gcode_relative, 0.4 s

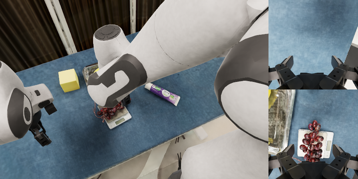R 396 -91 106, -1 -1 -100, -97 -24 1, 85. L 345 197 138, -5 2 -100, -97 -24 4, 85. Camera 3 0 802, 48 -20 -85, -39 -92 0

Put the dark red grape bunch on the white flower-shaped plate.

T1 G91 G1 X-2.5 Y-1.0 Z-42.2 A0.0 B0.0 C-0.8 S84.9
T2 G91 G1 X0.0 Y0.3 Z-0.1
